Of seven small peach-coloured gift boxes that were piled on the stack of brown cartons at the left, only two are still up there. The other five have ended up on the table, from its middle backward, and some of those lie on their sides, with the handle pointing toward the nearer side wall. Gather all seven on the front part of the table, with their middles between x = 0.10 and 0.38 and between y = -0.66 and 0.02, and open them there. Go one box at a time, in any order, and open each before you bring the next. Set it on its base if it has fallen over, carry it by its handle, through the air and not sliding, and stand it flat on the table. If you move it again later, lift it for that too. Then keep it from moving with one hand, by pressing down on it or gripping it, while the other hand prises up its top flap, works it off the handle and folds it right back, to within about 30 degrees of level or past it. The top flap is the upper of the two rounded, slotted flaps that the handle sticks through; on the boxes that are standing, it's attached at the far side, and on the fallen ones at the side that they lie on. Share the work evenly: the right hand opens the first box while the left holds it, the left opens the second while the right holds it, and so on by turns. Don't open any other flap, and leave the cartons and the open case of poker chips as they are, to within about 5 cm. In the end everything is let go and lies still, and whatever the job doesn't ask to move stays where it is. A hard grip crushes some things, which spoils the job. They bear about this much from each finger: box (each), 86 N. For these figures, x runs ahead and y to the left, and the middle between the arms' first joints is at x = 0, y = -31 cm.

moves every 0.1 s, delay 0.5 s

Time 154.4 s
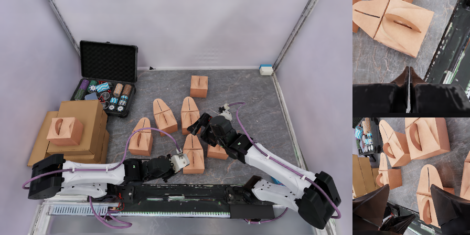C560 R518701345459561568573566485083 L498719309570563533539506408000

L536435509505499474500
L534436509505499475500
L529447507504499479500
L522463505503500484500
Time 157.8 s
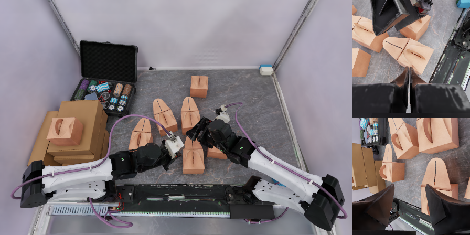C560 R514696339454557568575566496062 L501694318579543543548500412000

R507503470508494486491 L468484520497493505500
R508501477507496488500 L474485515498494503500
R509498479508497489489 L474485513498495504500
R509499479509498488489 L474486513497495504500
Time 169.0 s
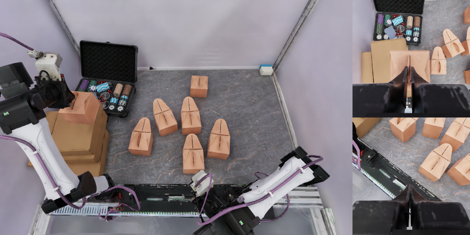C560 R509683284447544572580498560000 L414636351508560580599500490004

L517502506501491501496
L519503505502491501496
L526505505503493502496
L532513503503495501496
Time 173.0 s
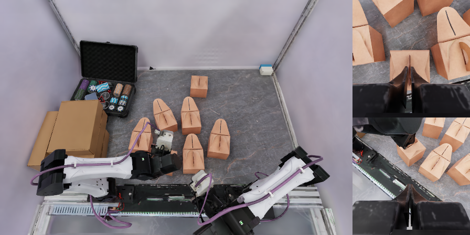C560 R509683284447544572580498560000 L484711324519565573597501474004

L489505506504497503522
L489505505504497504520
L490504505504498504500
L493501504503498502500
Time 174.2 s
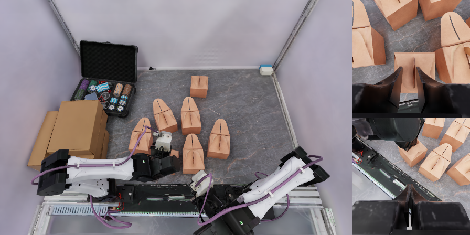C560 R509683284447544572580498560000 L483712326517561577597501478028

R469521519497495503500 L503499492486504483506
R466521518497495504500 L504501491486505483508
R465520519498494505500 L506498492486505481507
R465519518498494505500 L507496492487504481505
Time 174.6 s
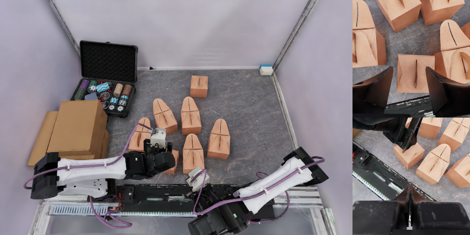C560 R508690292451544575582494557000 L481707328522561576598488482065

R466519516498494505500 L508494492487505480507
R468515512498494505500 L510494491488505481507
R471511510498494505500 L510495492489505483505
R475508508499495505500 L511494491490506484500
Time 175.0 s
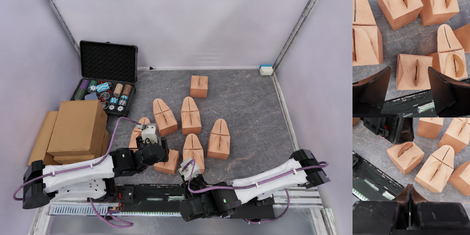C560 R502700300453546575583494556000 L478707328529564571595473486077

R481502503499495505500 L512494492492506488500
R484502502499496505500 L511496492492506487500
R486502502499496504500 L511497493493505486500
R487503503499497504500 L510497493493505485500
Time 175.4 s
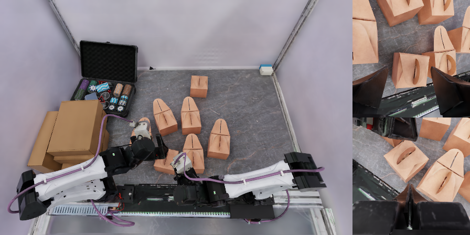C560 R497707306452547574582494557000 L477706328536565566591460490083

R488505503499497503500 L511495494493505485500
R488504502499497503500 L512493494494505485500
R489501501499497503500 L513493494495505488500
R490501502499497503500 L512495493495505487500
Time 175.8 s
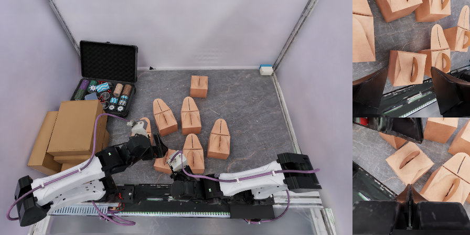C560 R493709309450546573581496558000 L477706328542566562587451493084

R491502502499497503500 L513497494494505486500
R492501501499498503500 L511497495495505487500
R492500499499498503500 L511494495496505489500
R493498498499497503500 L513490494498506491500
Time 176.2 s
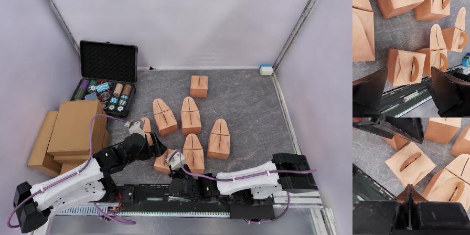C560 R491712310450546573581495558000 L476708328547566559583444496084

R493497498499497503500 L513488495499506492500
R494497498499497503500 L511489495500505493500
R494497498499498503500 L510490495500505493500
R495497498499498503500 L509491496500504494500
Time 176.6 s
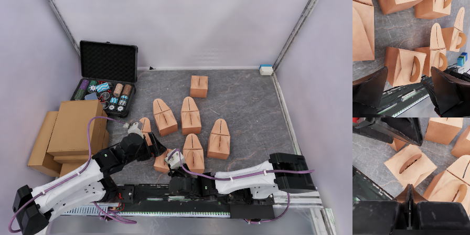C560 R491713311450546573581495558000 L476709328549566557580440500084

R496497499 L507494497499504496500
R498498500 L504498498499502498500
L502500499
hold
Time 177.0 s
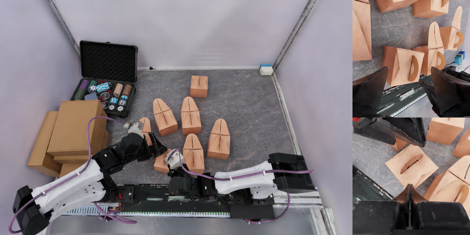C560 R490713311448546572580496560000 L477708327553564556578437498084

hold
hold
hold
hold
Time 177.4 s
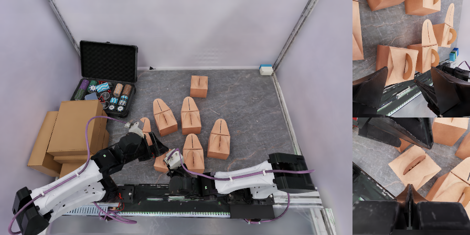C560 R489713311447545571580498561000 L479707326557562554575434497084

hold
hold
hold
hold
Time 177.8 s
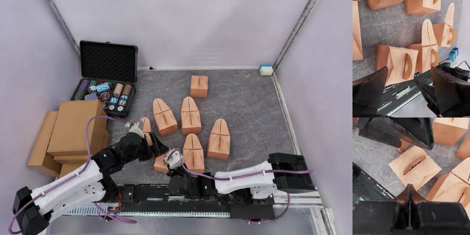C560 R489713311447545571579498561000 L479707326557562554575434497084

R502502501 L501499500
R503504501 L503499500501501500500
R504507503501502501500 L506500500
R504508504 L508500501502501499500
R502506503501502503500 L507500502
R501505503501502502500 L504500503
R500505502 L502503503
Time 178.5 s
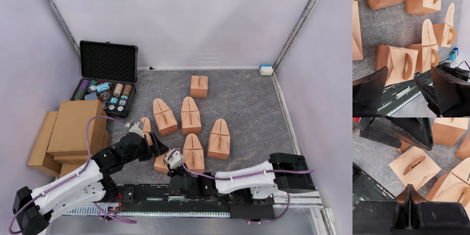C560 R490713311447545571579498561000 L479707326557562554575434497084

R500507501 L500506502
R501508501 L499508502
R502510501 L498508502
R504513501 L498507502
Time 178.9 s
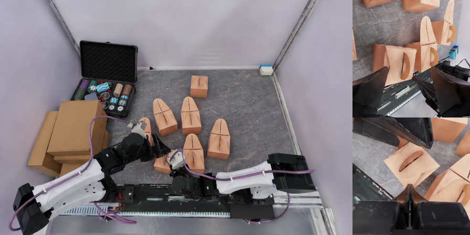C560 R491716311447545572580498560000 L481707326559562552575434495084

R504513501 L498506502
R505513501501501497500 L498506502
R505513501501501496500 L498505502
R506513500501501496500 L498505502
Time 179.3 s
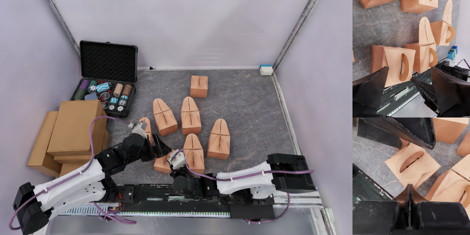C560 R491716311445543572580501560000 L482708326559561553574433495084

R506513500500501495500 L497505501
R506513500500501494500 L497505501
R506513501500501494500 L497504501
R507513500500501494500 L499501501
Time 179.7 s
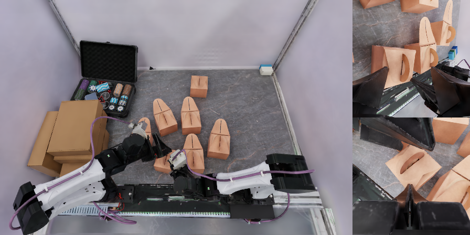C560 R490716311445542572580503560000 L482708326559561553574433494084

R506512499500500494500
R506511498499499494500
R506511498499499494500
R506511498499499494500
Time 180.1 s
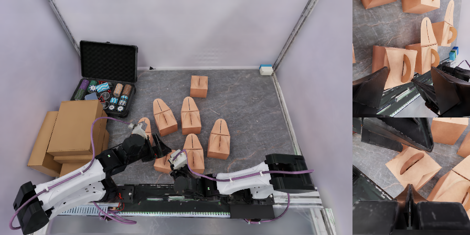C560 R490716312445540573581504559000 L482709326558561554574433495084

R506511498499499494500
R506511498499499494500
R506511498499499494500
R506511497499499494500
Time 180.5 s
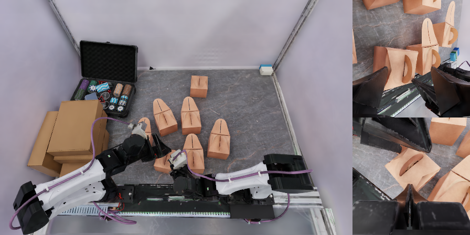C560 R490716312446539574582504558000 L482709326558561554575434495084

R506511497499499494500
R506511498499499494500
R506511497499498494500
R506511497499498494500
R506511497499498494500 L500502500
R506511497499498494500 L500505500
R505511498499498494500 L501508500
R503512498499498494500 L500512499
R502512498499498494500 L504510499
R501513499499498494500 L508506500
R501512498498498495500 L510503500
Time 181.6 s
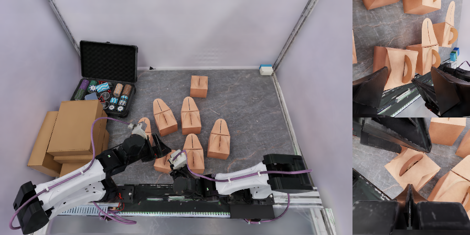C560 R490716312446539574582503558000 L482709326558561554574433495084

R502512497498498495500 L510502500
R503513496498497494500 L510495500
R503512496498497494500 L511488499
R505512496498497494500 L513478502498502500500
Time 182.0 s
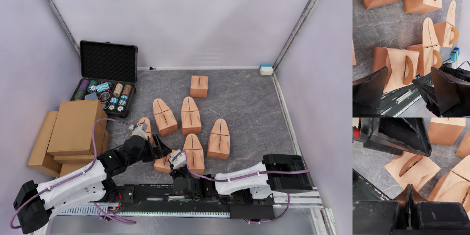C560 R490716313446539575582503557000 L483711326559560554574433494083

R506511495497496494500 L513473504498502499500
R507511495497496494500 L514467516498503497500
R508510495497496494500 L514467528499503497500
R508510494497496494500 L509478524498503499500
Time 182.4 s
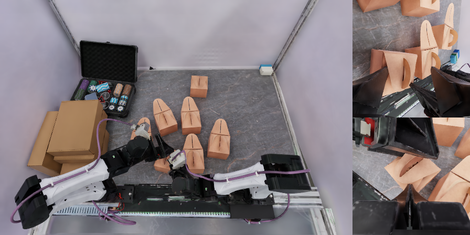C560 R489716313447538576583503556000 L485711328557560557575434494083

R508510494497496495500 L507495527499503501500
R507511495498497495500 L509507526499505500500
R506511495498497495500 L509509525500505500500
R506510495498497495500 L510513525502504498500
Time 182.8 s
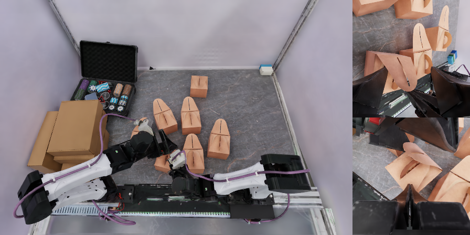C560 R489716313448538576583502556000 L489705331557560556575434495084

R506511495497497495500 L513514523504505496500
R506501496498497495500 L509497517505504496500
R506492496498497495500 L501484509503504497500
R504475496498497495500 L494466501503503498500
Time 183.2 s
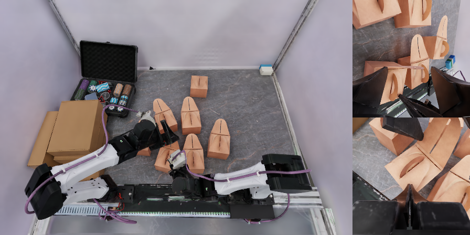C560 R490716313447539576583502556000 L490706339555564554576435499084

R500458497499497497500 L492453498503503498500
R495455498 L494459498502503498500
R490453500500500507500 L495475497500503500500
R485454502501501511500 L495494496498503502500
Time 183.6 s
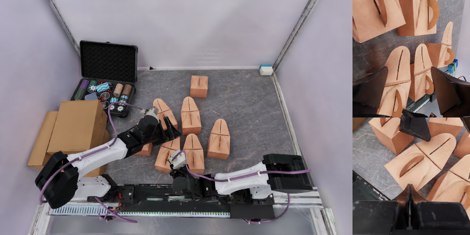C560 R491716313448540575582501557000 L492711345556563554576435498084

R482455503502501513500 L495501495497503503500
R479453503502501515500 L497498497499503502500
R478450503502502517500 L498497499
R477451503502502518500 L499495500
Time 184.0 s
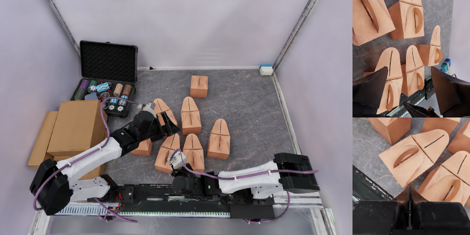C560 R496713311452551572579490560000 L491699346559558557573432495084

R476453503502502519500 L500494500
R477456503502502519500 L501496500
R477457503502502519500
R476457503502502519500
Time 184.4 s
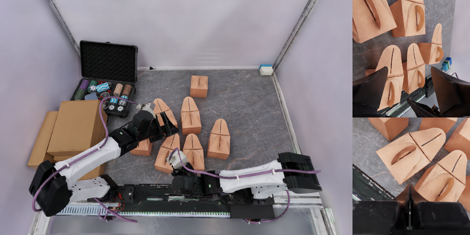C560 R497713311454553571578486561000 L490701345557561554575434496084

R476457503502502519500
R477460503502502518500
R482469503502502515500
R488482504502502510500
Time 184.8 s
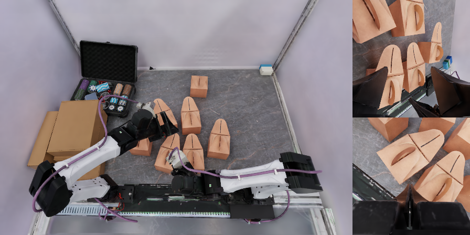C560 R498712311454553571578486561000 L490700345558561553575434494084

R493491503502502506500
R496496502501501503500
R498498502
hold
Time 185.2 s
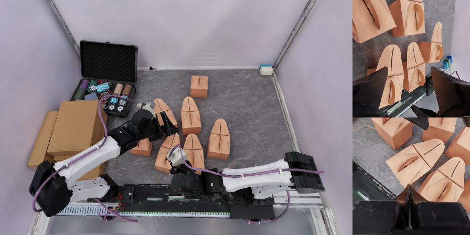C560 R493703311448548571579495561000 L490700345558561553575434494084

R500502500
R501503500
R501503500
R501503500
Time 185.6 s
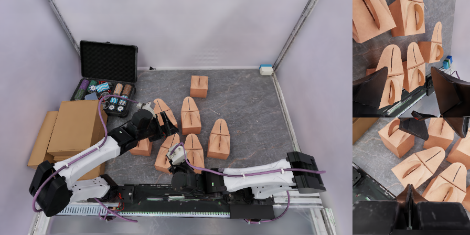C560 R491700312447544573581499559000 L490700345558561553575434494084

R501502500
R501503500
R501502500
R501502500
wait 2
R502502505500501499500 L496498500501501501486
R504502511 L493497500502501502486
R508501524499504499500 L482493501506503507475
R511501535498506499500 L472491501508506511485
R508501527497504500500 L475495499507505511489
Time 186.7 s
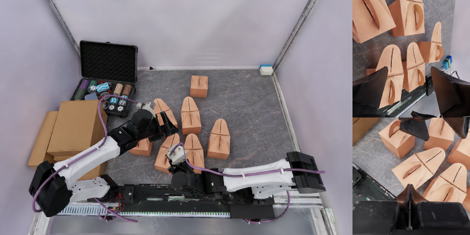C560 R491701312447543573580499559000 L490700345558561554575434494084

R507501526497502501500 L473494498507507513485
R506499527496502502500 L473495496507509514486
R507499534496503502500 L467494497508509516489
R509498540496505503500 L464491497509509517485
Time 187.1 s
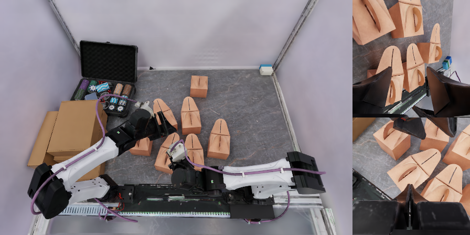C560 R494701318452544576584497554000 L487697346558559556576436491056

R506496539497503503500 L465491495510511518486
R503495539497503504500 L466492494509511518489
R502495540497502503500 L466494494509512518485
R502495540497503503500 L466495494508512518486
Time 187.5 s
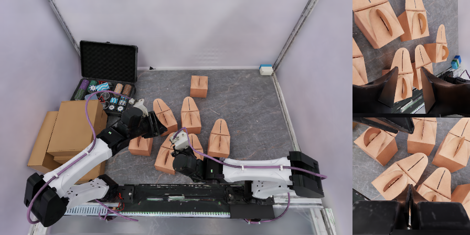C560 R497702327458547578587496549000 L480695347554559559580443483042

R502495540497502503500 L466494494508512518489
R502495541497503504514 L467493494509512518485
R502496541497503504507 L468492494509512518486
R502495542498503504506 L468492494508512517492
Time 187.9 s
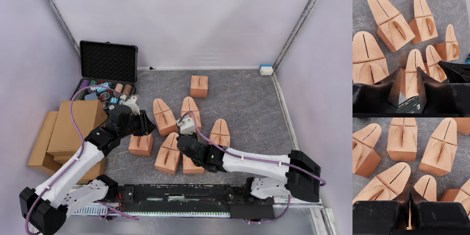C560 R504702343468550581592497538000 L468689348549559564586458472025

R502495542498503504500 L472493494507512516500
R503495542498503504506 L475494494506512515500
R503495543498503504507 L479496493505512514500
R504496543498503503513 L485497493504511511500
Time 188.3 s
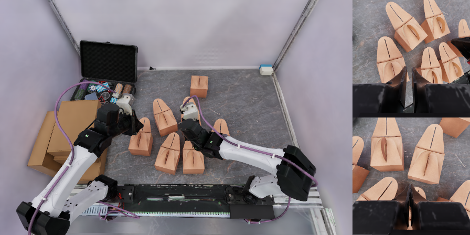C560 R508702355475552581595497531005 L459686348545558568589473464004

R505497542498504502508 L489498494503509508500
R506498541497504502506 L494499494501508506500
R507499541497504502508 L497500495500507504500
R508500541497504502508 L500501496498506503500
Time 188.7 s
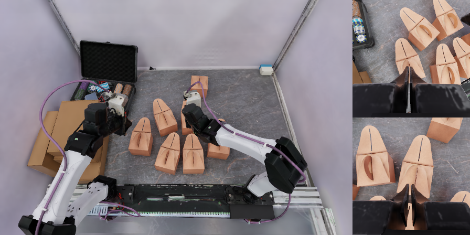C560 R512702369482554582597498523008 L449683349541557571590489457000

R509501541497504501506 L502501496498505502500
R508502540496505501509 L503501496498504501500
R508501541496505501508 L503502496497503500500
R509501540496505501506 L503503496497503500500
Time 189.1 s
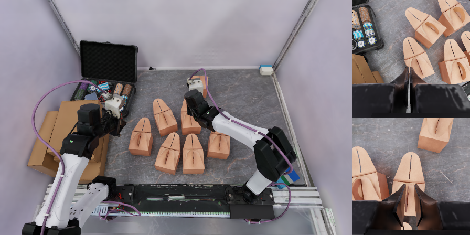C560 R515701384488555583599499515018 L444681348540557572588499452000

R510502540496505501507 L503502497497503500500
R511503539495505501507 L502502498
R509503536495505502505 L501502499
R506504524496503502500
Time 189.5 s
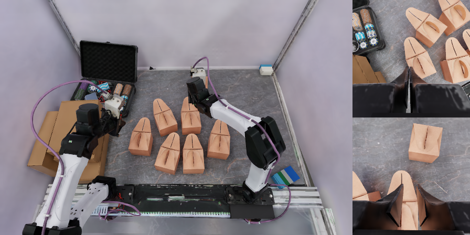C560 R520701400497557582600499505032 L444681348540557572587501450000

R505504518496503502500
R503504514496502502500
R502501517497502503500
R503502515498502503500
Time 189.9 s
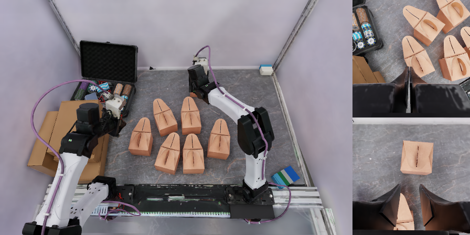C560 R523701412503558581600498498038 L445681347542558569586500448000

R504504511497502503500
R502503508498502503500
R499502507498502503500
R499501507498502503500
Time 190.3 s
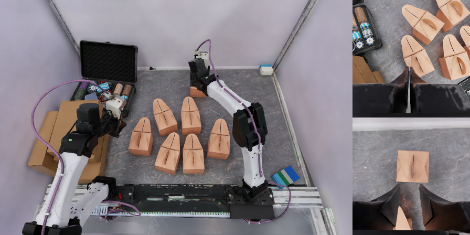C560 R526701421507560580600497494039 L445682347543559569585499448000

R500501508499502503500
R502502508499502503500
R503502505499502503500
R501502503499501503500
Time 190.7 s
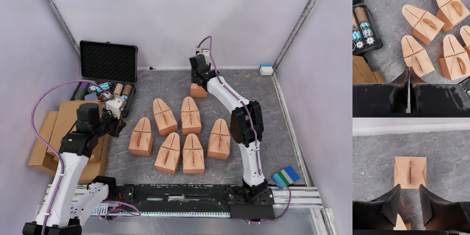C560 R527702424509561579600496492039 L445682347543559569585499448000

R499501502499501503500
R498500501500501503500
R498500501500501503500
R498501501500501503500
